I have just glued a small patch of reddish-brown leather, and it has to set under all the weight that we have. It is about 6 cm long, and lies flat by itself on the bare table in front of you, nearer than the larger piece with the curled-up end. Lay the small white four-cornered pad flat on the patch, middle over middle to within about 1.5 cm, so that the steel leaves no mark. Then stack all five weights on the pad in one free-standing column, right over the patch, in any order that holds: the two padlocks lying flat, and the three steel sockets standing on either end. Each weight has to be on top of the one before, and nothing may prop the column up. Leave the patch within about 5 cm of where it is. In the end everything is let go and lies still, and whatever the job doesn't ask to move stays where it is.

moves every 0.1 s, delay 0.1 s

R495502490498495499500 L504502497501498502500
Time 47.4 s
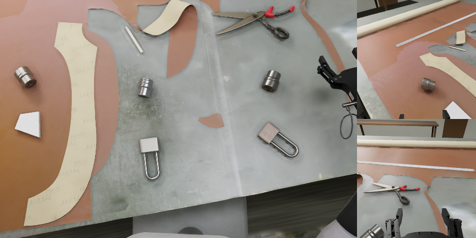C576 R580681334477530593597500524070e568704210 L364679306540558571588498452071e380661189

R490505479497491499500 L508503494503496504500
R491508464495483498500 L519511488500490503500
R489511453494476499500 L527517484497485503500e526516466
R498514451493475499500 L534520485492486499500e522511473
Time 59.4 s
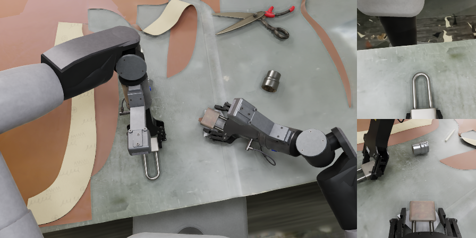C576 R510710303427557537544500590060e600688212 L471714286506585448401500488047e416612279

R500503499 L501501500500500500487
R501503499 L501501500500500500487
R501503499
hold
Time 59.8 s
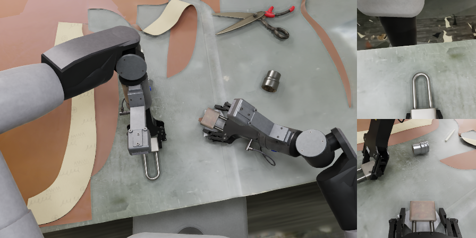C576 R510711303427557536544500590060e600688211 L471714286506585448401500488047e416612279

hold
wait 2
R505494497 L501495500
R510487495 L501491500
R518477491500500500509 L505482503500495500490
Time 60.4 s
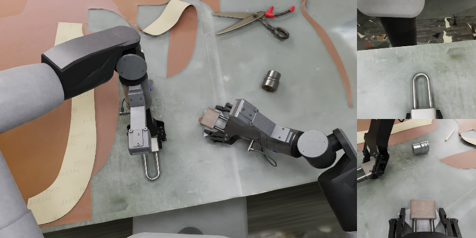C576 R512708302426557536544500590060e601686211 L471713286506585448401499488047e416611278

R525472488500500500509 L508476506500490500490
R524479496500493492506 L511477510501490499490
R520488505500487484500 L514479511501490499490
R520489517503483481500 L518483512501490500490
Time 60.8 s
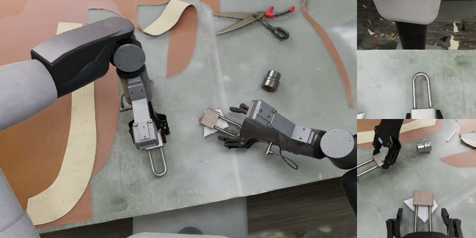C576 R520701299429565528535498594069e608678215 L476704288514585448404500473047e416608277

R519489521504482482500 L519486515501491500490
R519490525505481483500 L521490515501493500490
R518491525506479483500 L521492516501493500490
R516492524506480485500e499472543 L522494515501493499490e508506505
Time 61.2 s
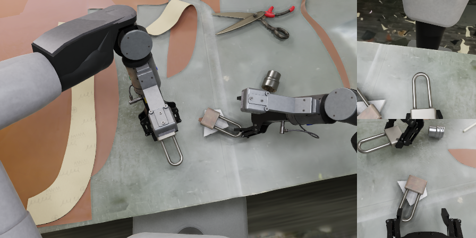C576 R528700306442581511504489599069e612666235 L484700294520585451408499462047e419607278

R513492523506481488500e502463536 L522496515501493499490e508507505
R516495520506482488500 L523497514500493499490
R518495519506483488500 L524498514500493500490
R517495517506481488500 L523499514500494500490
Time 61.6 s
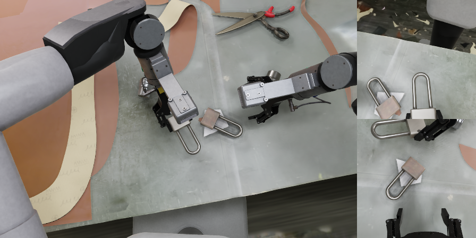C576 R533700312454589502473484595069e612652248 L493700300525585454412499452047e424609280

R519494518507480488500 L523500514500494499490
R520493518507479488500 L523502514500493499490
R519494517507478488500 L523503514500493500490
R519493517508477488500 L519504511500495500490
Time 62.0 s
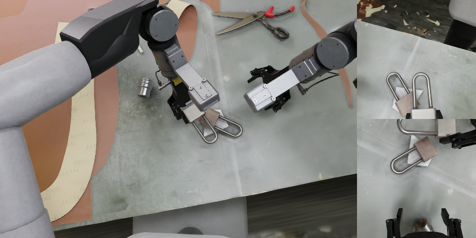C576 R541699318469595498442483580069e610636256 L502701305529585456417499444047e429611282

R518494516509477489500 L515505509501496499490
R517495516509478489500 L510504506500497499490
R515497514508478490500e493483507 L506502503
R512498511508481492500 L503500502
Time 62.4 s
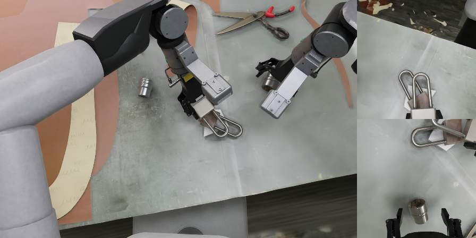C576 R548698324485599502416486553069e607627260 L506703308531585458420500440047e433614283

R509499509507485493500 L502498501
R505500505504490496500 L502498501
R501500503502494498500e497485501 L502498501
R500500501501497499500e497485500 L501498501
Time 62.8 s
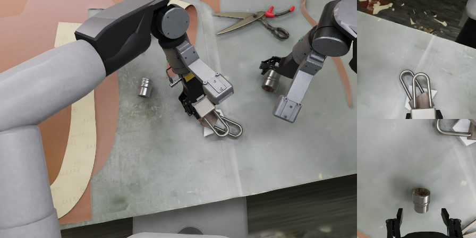C576 R550699326490599506408488538069e606624260 L506703308531585458420500440047e433614283

R502497501
R500498501
hold
hold
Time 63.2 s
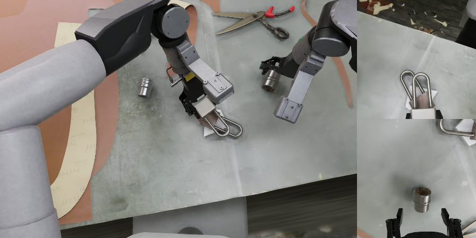C576 R551698327491599507408489537069e606622261 L506703308531585458420500440047e433614283

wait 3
R499504501 L502499498
R498509502 L504499495
R498517502 L507501491
R498524501e494495506 L508503489
R499524500e493494506 L507505491
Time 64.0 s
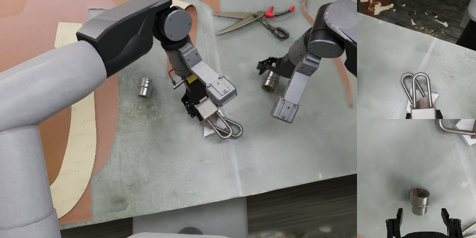C576 R549705327490599507408488537069e604622262 L509703305532585458420500440047e433614283

R502519502 L504507493
R501513503500500499491 L502508496e497507501
R501512500500500499491 L500509497e496509502
R500508500500500500485 L501506498
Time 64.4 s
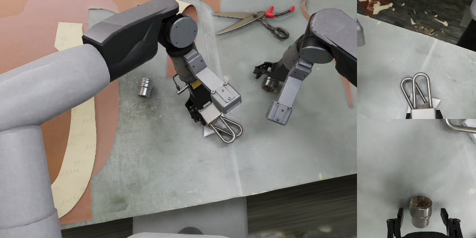C576 R549710329491599508408489537062e603621264 L510706304531585458420500441047e434615284

R500506499500500500489e497493502 L500505499
R500503499500500500469e496491502 L500503500500499500515
R502500501500500499473 L499502500500499500515
R500499501500500500484 L499502500500500500512
